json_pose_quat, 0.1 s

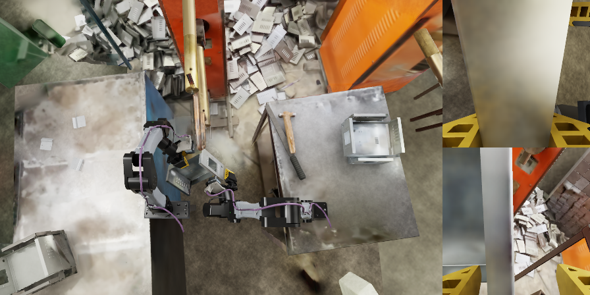R 158 57 59, 94 16 -29, 29 -82 49, 56. L 215 213 59, -41 -57 -71, -86 -2 51, 34. Camera 23 -6 1257, 21 5 -98, 0 -100 -5
{"right": {"position": [0.158, 0.057, 0.059], "rotation": [0.108, 0.752, 0.279, 0.587], "gripper": 0.056}, "left": {"position": [0.215, 0.213, 0.059], "rotation": [0.381, 0.713, -0.588, 0.025], "gripper": 0.034}}

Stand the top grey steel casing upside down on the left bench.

{"right": {"position": [0.133, 0.047, 0.063], "rotation": [0.110, 0.758, 0.285, 0.576]}, "left": {"position": [0.215, 0.211, 0.061], "rotation": [0.387, 0.712, -0.585, 0.027], "gripper": 0.000}}
